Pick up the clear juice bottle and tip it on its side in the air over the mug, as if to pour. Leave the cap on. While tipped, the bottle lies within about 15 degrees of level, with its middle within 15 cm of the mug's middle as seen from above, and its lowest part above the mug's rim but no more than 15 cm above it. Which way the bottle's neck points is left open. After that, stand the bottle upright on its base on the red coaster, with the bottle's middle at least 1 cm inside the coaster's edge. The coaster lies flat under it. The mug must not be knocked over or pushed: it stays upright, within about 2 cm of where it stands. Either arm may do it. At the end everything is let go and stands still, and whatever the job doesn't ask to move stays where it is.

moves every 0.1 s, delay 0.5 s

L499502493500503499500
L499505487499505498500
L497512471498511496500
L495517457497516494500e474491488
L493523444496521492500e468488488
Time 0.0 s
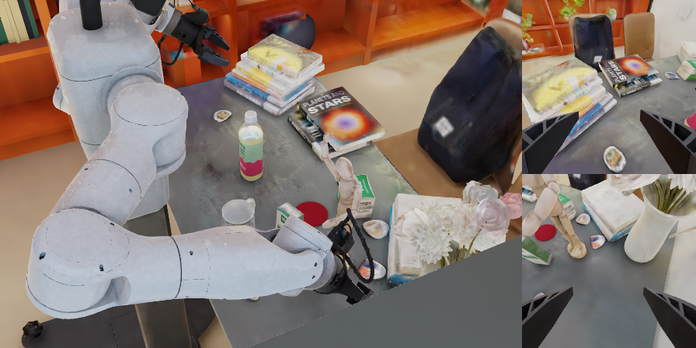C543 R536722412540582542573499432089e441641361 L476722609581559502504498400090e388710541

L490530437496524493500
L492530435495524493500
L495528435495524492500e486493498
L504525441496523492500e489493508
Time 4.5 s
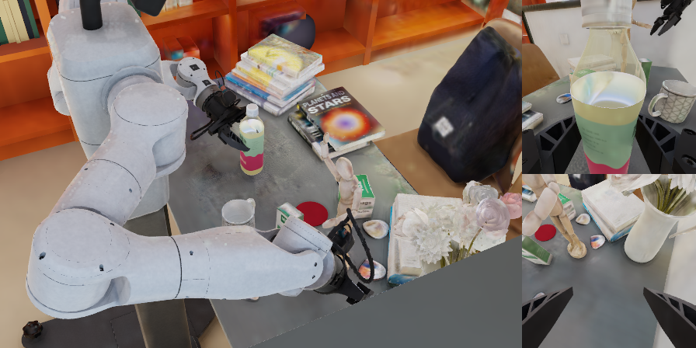C543 R536722412540582542573499432089e441641361 L496739536567530433429499429058e382705547

L521498442502511494490
L516504449507516489490
L513503456511519483490
L508503467515520482490
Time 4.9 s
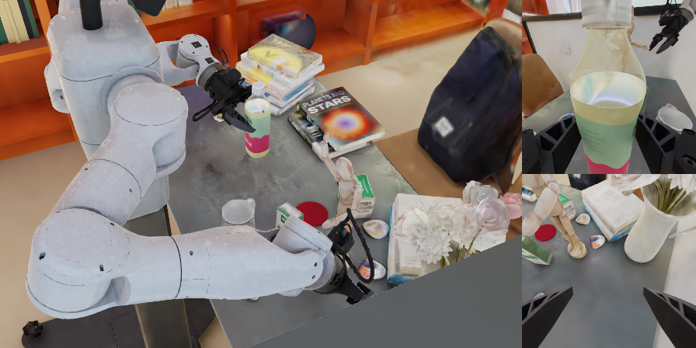C543 R536722412540582542573499432089e441641361 L502723524567532433429499429058e383706547

L506502474517520481490
L505501483520519481490
L504501487521518481490
L503498493523514480490
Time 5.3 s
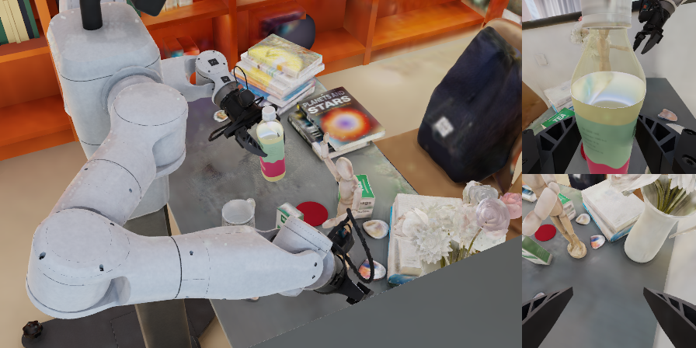C543 R536722412540582542573499432089e441641361 L509724504556529423417518447058e392709548

L502498497523511479490
L501496498522508476490
L501497499521505475490
L498497498518503473490
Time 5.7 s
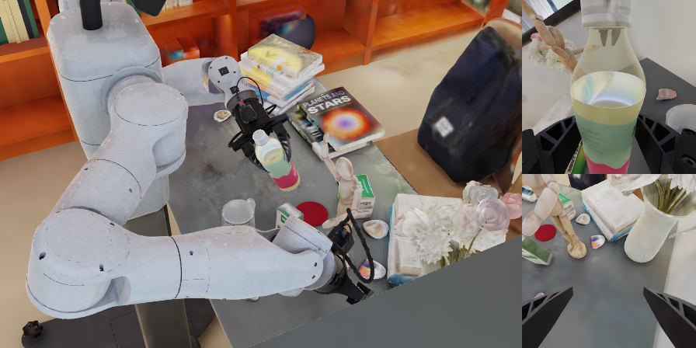C543 R536722412540582542573499432089e441641361 L510726495543539418416551480058e401710553

L497498497516501472490
L495500497514500476490e468498487
L495500496512501480490e473497488
L497499497507500486490
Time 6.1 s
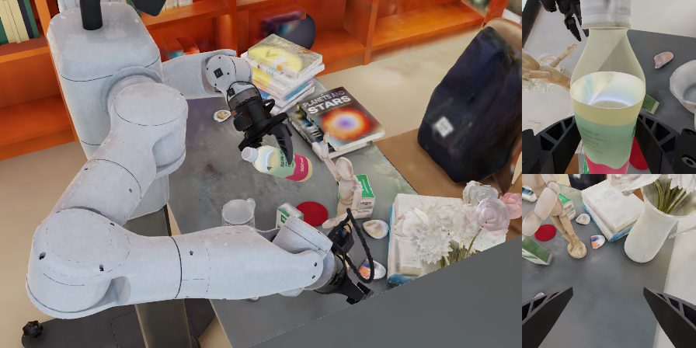C543 R536722412540582542573499432089e441641361 L511726495549550429437577511058e401708556

L497499497504500492490
L497499498502500497490
L499498499
L500497499
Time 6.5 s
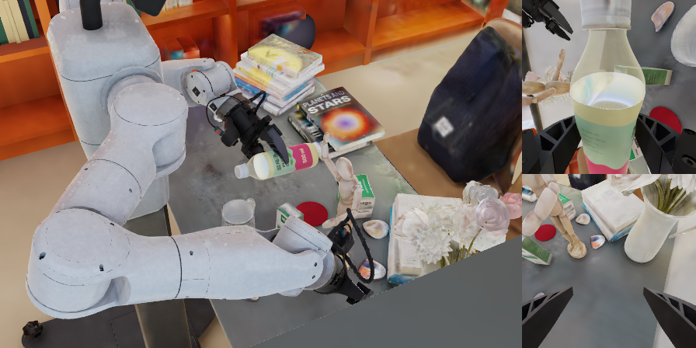C543 R536722412540582542573499432089e441641361 L512726495566544439469590531058e392707554

L500498500
L500498500
L500497500
L500497500
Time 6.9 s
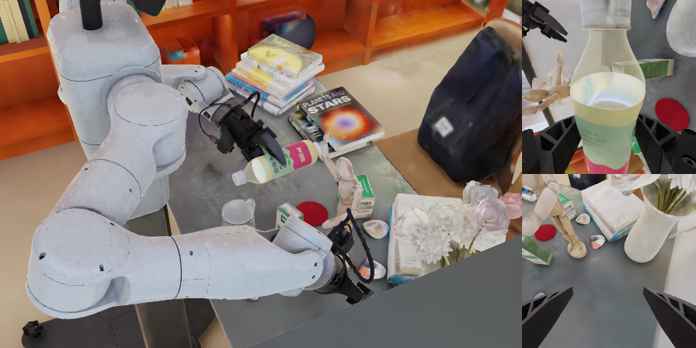C543 R536722412540582542573499432089e441641361 L511726495569542441475590535058e388706552

hold
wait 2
L500500500498500502490
L500500499496500505490
L501501500493500512490
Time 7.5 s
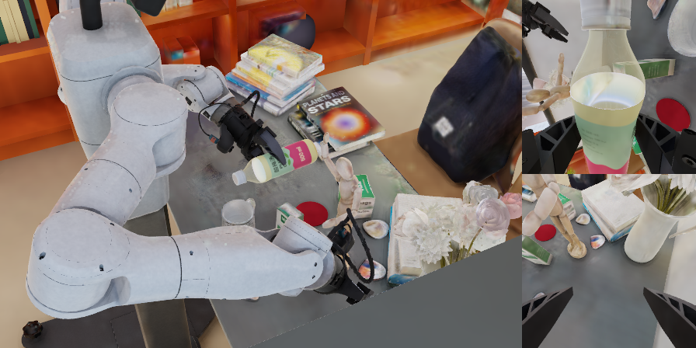C543 R536722412540582542573499432089e441641361 L511726495569542441475590535058e388706552

L501499500490500517490
L503497501487500521490
L502498501484500525490
L503497502484500526490
L504497501484500526490
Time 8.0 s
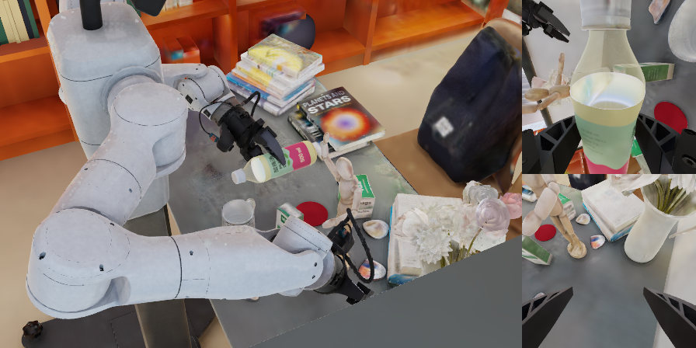C543 R536722412540582542573499432089e441641361 L510727494565544438467590529058e391707552

L504496500484500526490
L503497501484500526490
L503496501483500525490
L503497501483499525490e525493513
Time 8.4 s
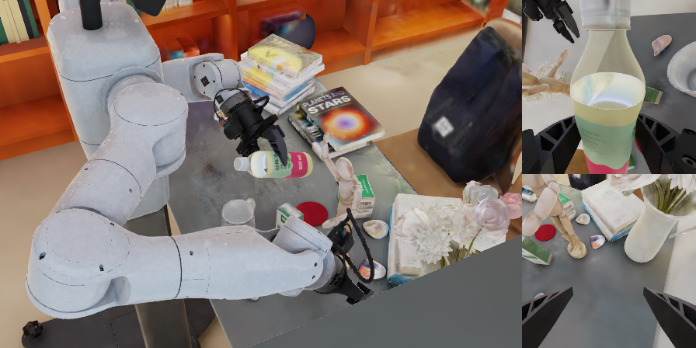C543 R536722412540582542573499432089e441641361 L509727494548550428436576511058e401709553

L505496503483497525490e520491516
L506497509484495525490
L512494514486491521490
L517491516488488516490e504495509
